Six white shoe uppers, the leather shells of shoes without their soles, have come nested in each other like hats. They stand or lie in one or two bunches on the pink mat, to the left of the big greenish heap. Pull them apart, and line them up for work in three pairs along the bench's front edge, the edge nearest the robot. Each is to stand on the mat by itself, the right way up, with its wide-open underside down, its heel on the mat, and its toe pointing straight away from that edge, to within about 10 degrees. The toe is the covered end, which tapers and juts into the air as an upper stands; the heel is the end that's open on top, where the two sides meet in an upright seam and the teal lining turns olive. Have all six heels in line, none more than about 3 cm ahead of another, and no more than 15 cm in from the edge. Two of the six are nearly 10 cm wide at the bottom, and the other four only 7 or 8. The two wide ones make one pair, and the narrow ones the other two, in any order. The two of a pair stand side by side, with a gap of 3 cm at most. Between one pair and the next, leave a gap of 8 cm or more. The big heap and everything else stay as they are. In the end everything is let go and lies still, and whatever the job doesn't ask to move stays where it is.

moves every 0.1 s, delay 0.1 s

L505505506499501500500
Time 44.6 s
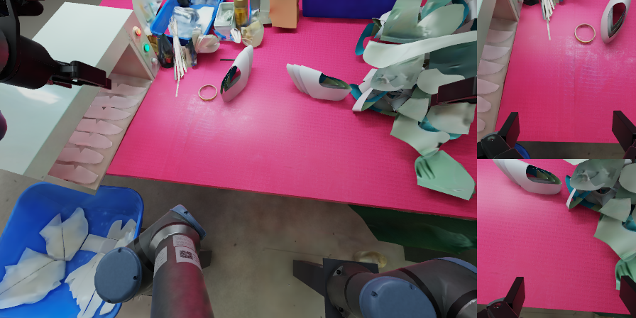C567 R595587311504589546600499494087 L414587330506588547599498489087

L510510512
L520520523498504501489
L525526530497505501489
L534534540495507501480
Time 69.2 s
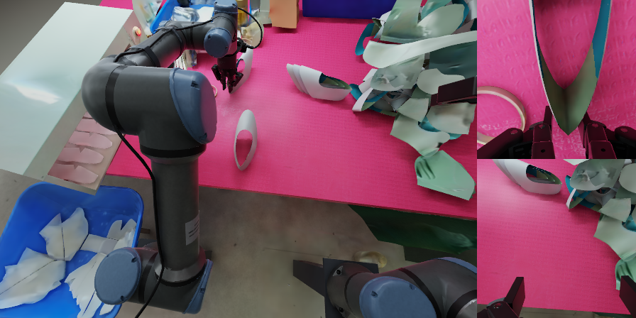C567 R595587311504589546600499494087 L476682406492598483589500454018

L500500500500500500481
L500499500500500500481
L500499500500500500481
hold
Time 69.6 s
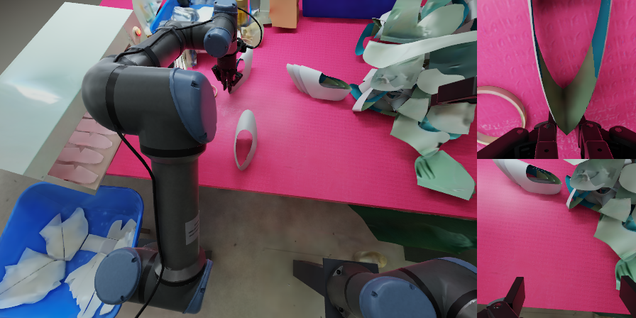C567 R595587311504589546600499494087 L476682406492598484589500455018

hold
hold
L501492501
L501486502
L501475503
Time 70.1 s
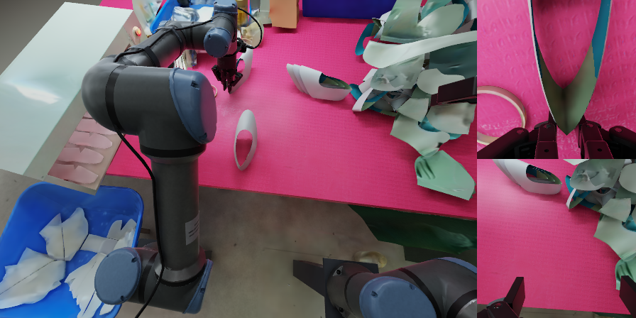C567 R595587311504589546600499494087 L476681406492598484589500455018

L502470502
L501464501
L501464501
L500470501
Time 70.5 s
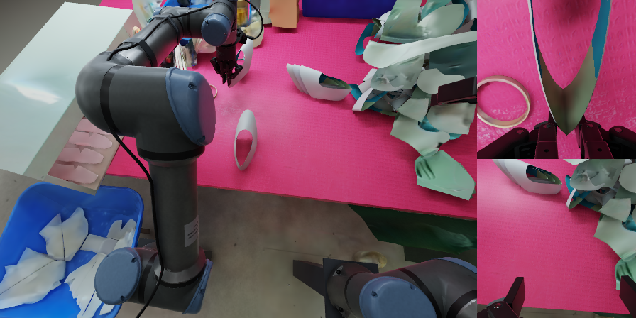C567 R595587311504589546600499494087 L477671407492598484589500454018

L500479501
L500489500
L500494501
L500498500
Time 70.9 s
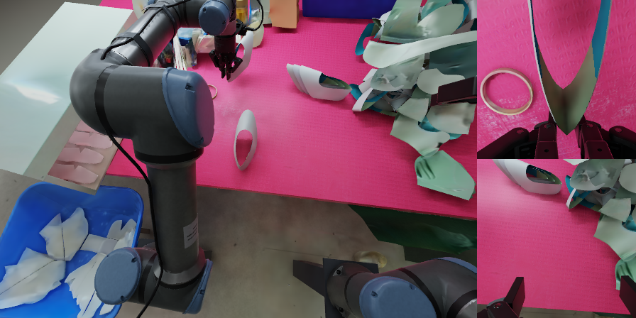C567 R595587311504589546600499494087 L477665407492598484589500454018

L500498500
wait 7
L497500493499499500490
L494501485499498500490
L487502468499496500490
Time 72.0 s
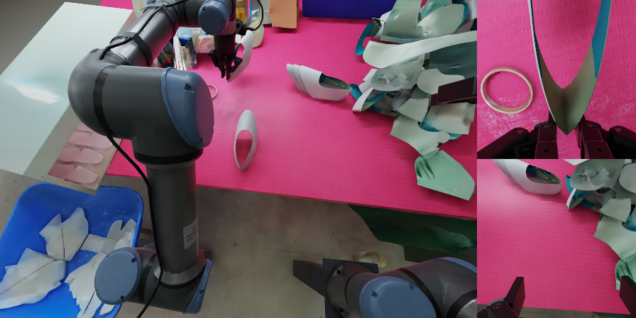C567 R595587311504589546600499494087 L476664405492598483589499455018

L483502457500495500490
L477502443500493500490
L475503437501493500490
L473503432501492500490
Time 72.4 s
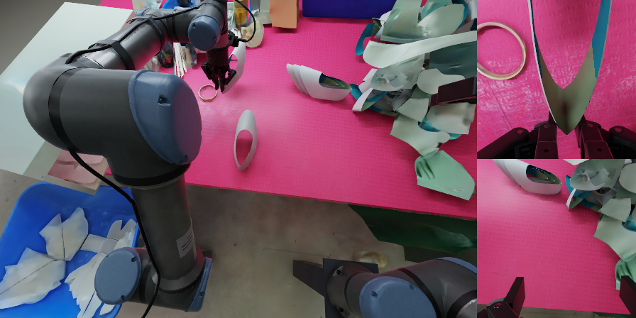C567 R595587311504589546600499494087 L470665389493598482592499461018

L473503432500493500490
L473503432500492500490
L473504432500493500490
L473503432500492500490
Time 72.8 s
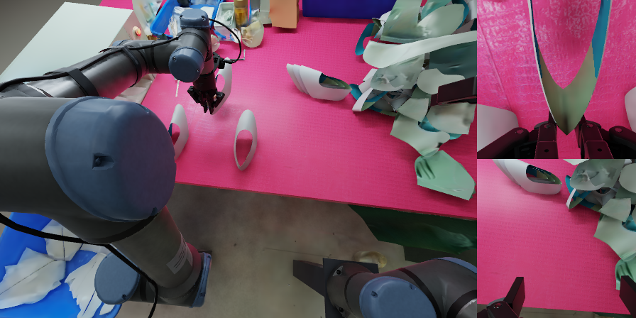C567 R595587311504589546600499494087 L460666364495598482595500470018

L473503433500493500490
L473503432500492500490
L473504432500492500490
L474506436500492500490
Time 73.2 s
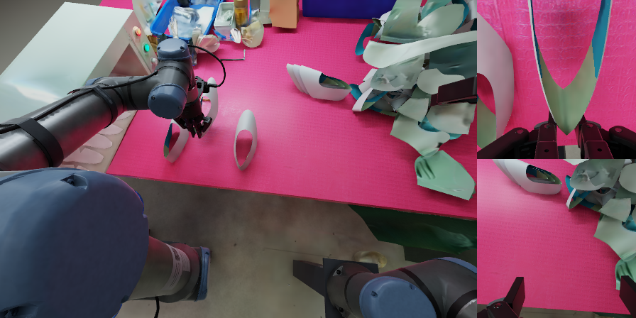C567 R595587311504589546600499494087 L450667339496598482598500479018

L476509441500493500490
L486518464500496500490
L493527483
L499527498
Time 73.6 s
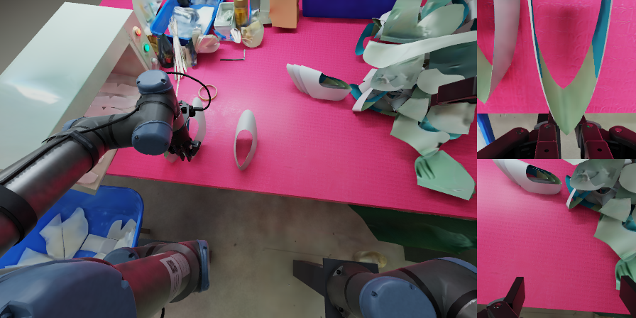C567 R595587311504589546600499494087 L443671321498598482599500487018

L500522498
L500516499
L500515499
L500509499
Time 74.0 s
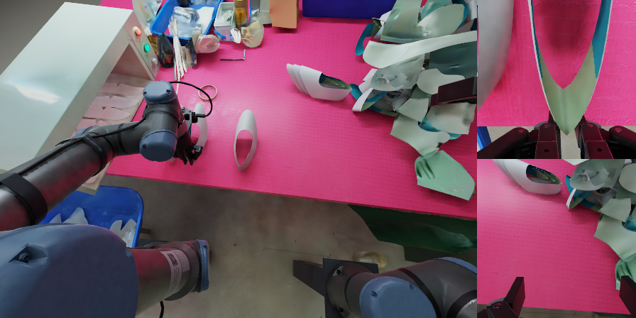C567 R595587311504589546600499494087 L443679320498598482599500487018

L500505499
L500502499500500500530
L500502499500500500530
L500501500500500500530
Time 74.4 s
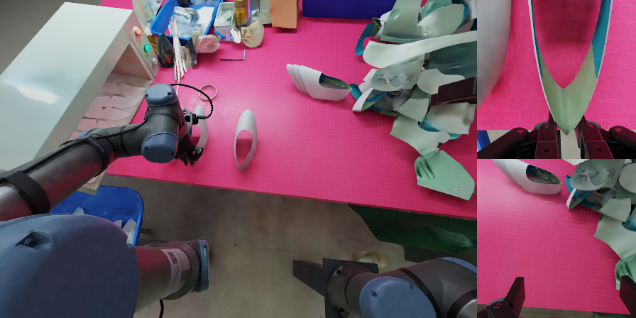C567 R595587311504589546600499494087 L443680320498598482599500487023

L500501500500500500520
L500501500500500500508
hold
hold
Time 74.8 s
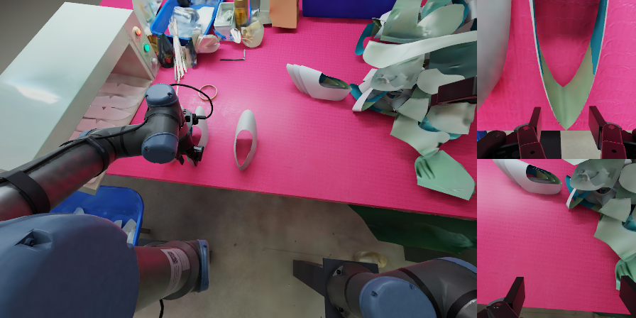C567 R595587311504589546600499494087 L443680320498598482599500487048

hold
R497504507499498500500 L500491500
R495507515498495500500 L500481500
R490514529496491499500 L500461501
R488517537495488499500 L499448501
R484524549493484498500 L494433503503500500500
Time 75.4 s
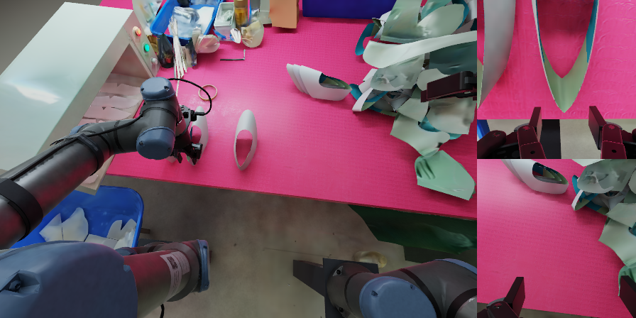C567 R593591317501590543600498501087 L443672320498598482599500487048

R482528556492482498500 L490428504505500499500
R481532561492480498500 L482425508512500498500
R483532561492480499500 L478426510517500497500
R485533560492479499500 L473428511520499497500
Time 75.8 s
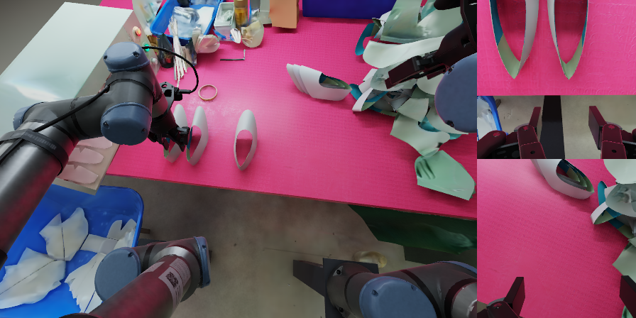C567 R586601337494594533597497524087 L438646322499600491599499487048

R486534561491480498500 L472428511520499497500
R488536560491480497500 L471429511520499497500
R490537560492480496500 L470427511520499498500
R493539559492478495500 L471427511520499498500
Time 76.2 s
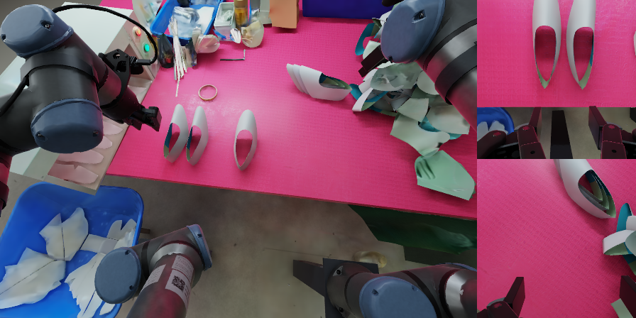C567 R581613359490597521587499549087 L428620326503599516599499488048

R494539559493478494500 L471428511520499497500
R496540558493478493500 L475437510518500497500
R497541557494479493500 L477445508515500498500
R499542556493479493500 L485462505510500499500
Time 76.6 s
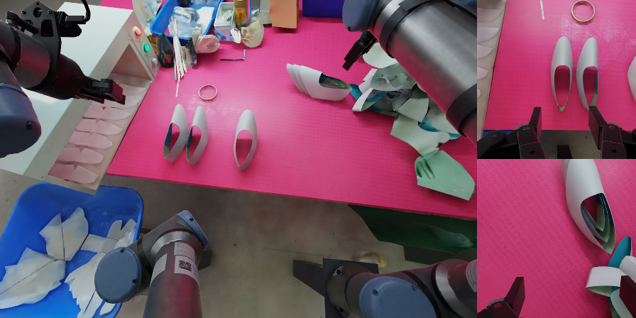C567 R579627381494599510571498571087 L418596330506592539599498489048

R500542556493479493500 L490473503507499499500
R502537548494481494500 L497488502503500500500
R502532541495484495500 L499494501
R502523527497489497500
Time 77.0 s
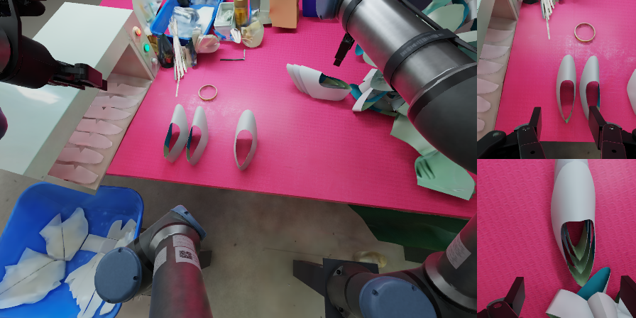C567 R579641400500600501550499586087 L414587331507588546599498489048

R501516519498493498500
R500507507499497499500
R500503504
hold
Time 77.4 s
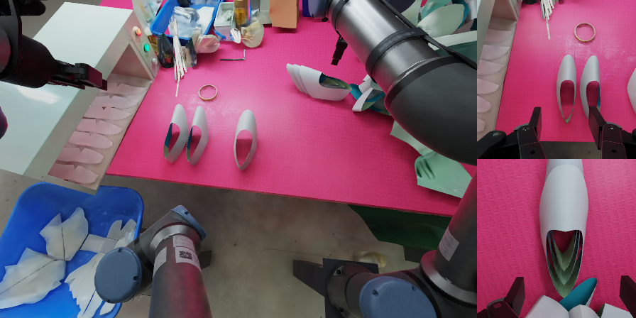C567 R580646406503600499543500590087 L414587331507588546599499489048

hold
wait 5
R501510499499500499500
R503519498499500498500
R506539495498500496500
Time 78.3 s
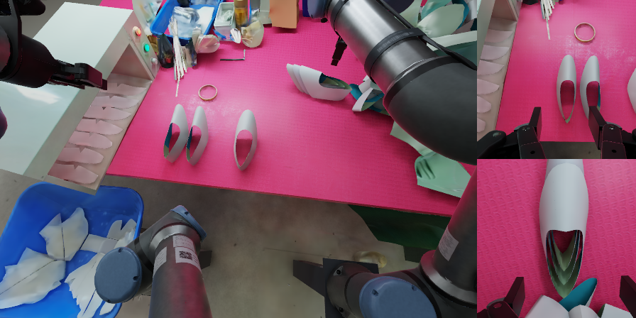C567 R580648406504600498543500590087 L414587331506588546599499489048

R507551493498501495500
R508560493497501495500
R508560494498501496500
R507550496498500497500
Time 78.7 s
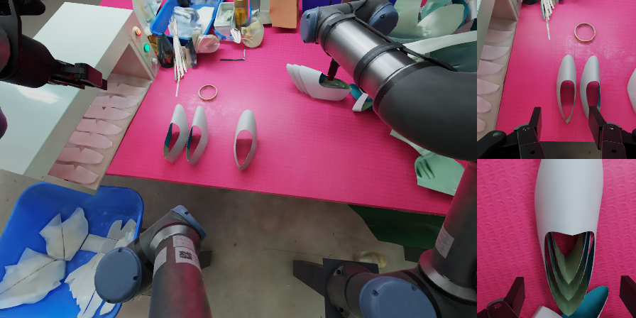C567 R582666404509599495544500590087 L414587331506588546599499489048

R505539496
R503526498
R502522498
R502512499
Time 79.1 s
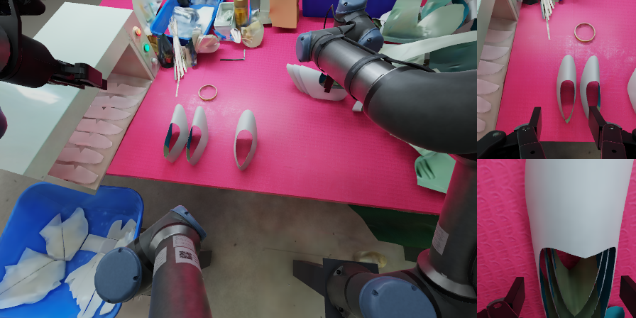C567 R584681403512599494544500590087 L414587331506588546599499489048

R502506499
hold
hold
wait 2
R500500500500500500482
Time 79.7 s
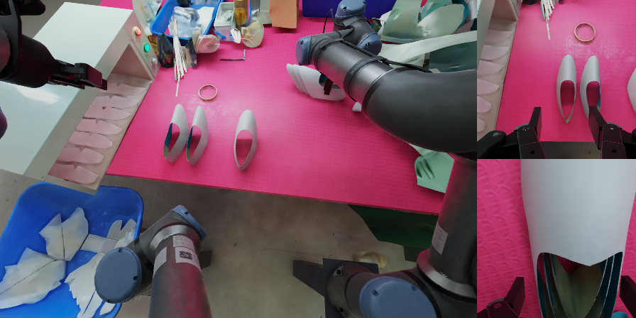C567 R584682403512599494544500590087 L414587331506588546599499489048

R500500501500500500482
R500500501500500500466
R500500501500500500482
R500500500500500500484
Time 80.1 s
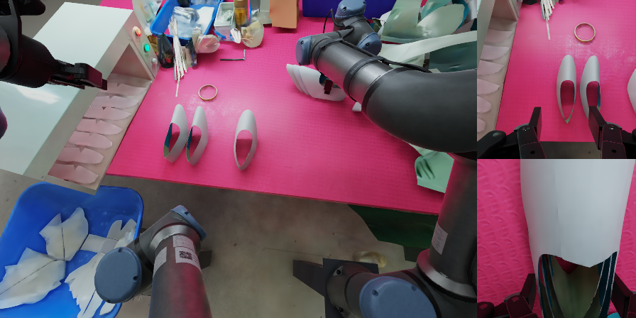C567 R584682403512599494544500590061 L414587331506588546599499489048

hold
hold
hold
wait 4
R500501499500500500486
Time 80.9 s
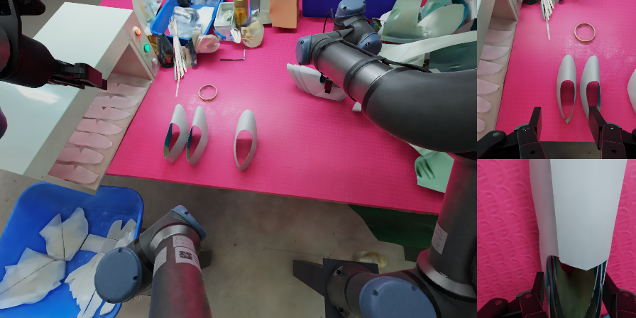C567 R584682403512599494544500590053 L414587331506588546599499489048

R500500499500500500486
R500500499500500500487
R500500499500500500488
R500501499500500500488
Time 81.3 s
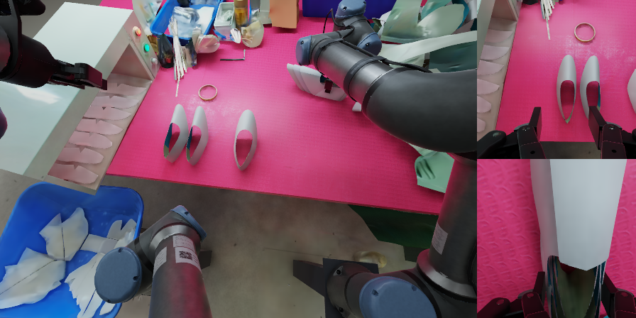C567 R584682404512599495544500590051 L414587331506588546599499489048

R500501499500500500489
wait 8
R496498500
R492495500
R483496502
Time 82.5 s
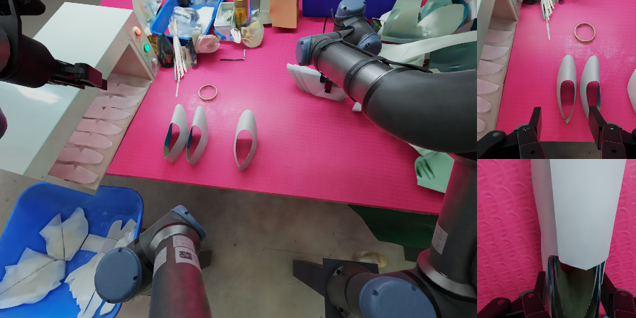C567 R584682404512599495544500590049 L414587331506588546599499489048

R476497504
R468497507
R463499507
R459499508
